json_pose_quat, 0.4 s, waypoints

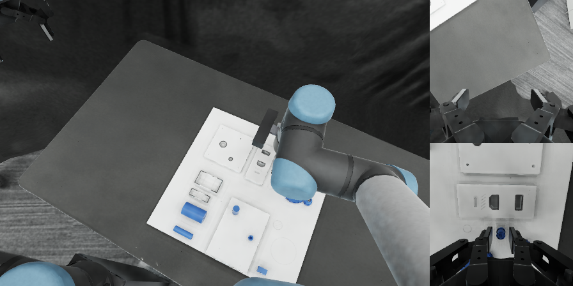R 487 -37 42, 0 0 -100, 100 0 0, 25. L 351 469 363, -1 0 -100, -87 50 1, 85. Camera 154 -10 766, 39 19 -90, 44 -90 0
{"right": {"position": [0.487, -0.037, 0.042], "rotation": [0.000, -0.707, -0.707, -0.002], "gripper": 0.025}, "left": {"position": [0.351, 0.469, 0.363], "rotation": [0.002, 0.501, -0.865, -0.002], "gripper": 0.085}}

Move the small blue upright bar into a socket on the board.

{"right": {"position": [0.489, -0.039, 0.068]}, "left": {"position": [0.351, 0.470, 0.363]}}
